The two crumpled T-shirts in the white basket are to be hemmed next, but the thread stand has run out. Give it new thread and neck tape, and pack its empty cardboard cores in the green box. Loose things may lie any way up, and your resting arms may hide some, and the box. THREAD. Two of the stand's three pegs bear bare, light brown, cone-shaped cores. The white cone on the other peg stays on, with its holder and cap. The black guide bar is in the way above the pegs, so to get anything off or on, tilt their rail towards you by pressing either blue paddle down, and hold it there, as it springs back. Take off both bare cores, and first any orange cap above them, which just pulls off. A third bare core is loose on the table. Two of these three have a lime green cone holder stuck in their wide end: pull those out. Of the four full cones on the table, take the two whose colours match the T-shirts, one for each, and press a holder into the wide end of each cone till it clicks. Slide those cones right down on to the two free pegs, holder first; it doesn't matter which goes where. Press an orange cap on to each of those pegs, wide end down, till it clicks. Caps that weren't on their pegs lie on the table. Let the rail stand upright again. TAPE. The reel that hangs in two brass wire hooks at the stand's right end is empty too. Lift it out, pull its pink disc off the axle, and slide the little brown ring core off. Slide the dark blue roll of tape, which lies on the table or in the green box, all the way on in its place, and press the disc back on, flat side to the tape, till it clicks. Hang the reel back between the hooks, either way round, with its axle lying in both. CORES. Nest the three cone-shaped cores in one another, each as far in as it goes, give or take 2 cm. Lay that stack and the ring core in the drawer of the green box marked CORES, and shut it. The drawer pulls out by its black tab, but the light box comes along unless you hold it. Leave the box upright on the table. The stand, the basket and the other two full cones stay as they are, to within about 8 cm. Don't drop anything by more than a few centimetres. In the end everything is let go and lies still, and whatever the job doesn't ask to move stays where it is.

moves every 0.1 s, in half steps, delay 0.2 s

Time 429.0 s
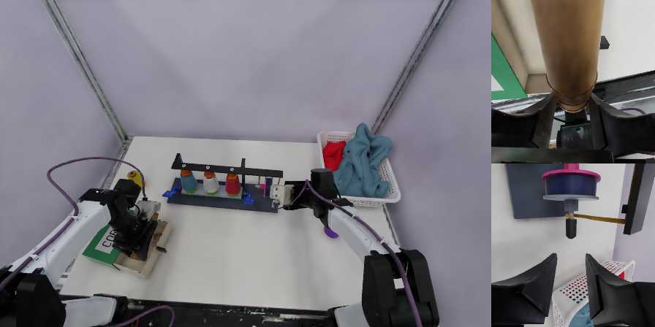C551 R545690374451562561505432573041 L421692316511599497596489476045

L465488495490484520490
L467488493489484517490
L467486493489484517490
L471484494490486515490
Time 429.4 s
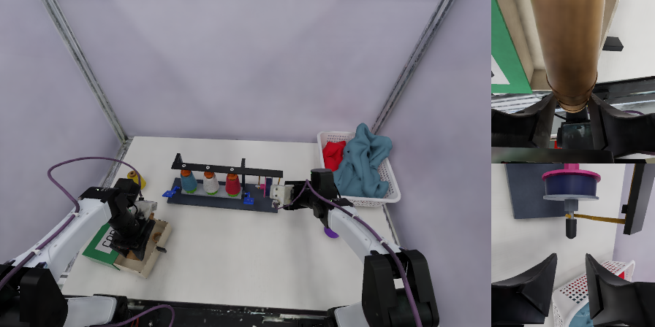C551 R545690374451562561505432573041 L418692316506600495598493482045

L478484493493490512490
L484484492494494510490
L485484490495496508490
L486484491495496508490
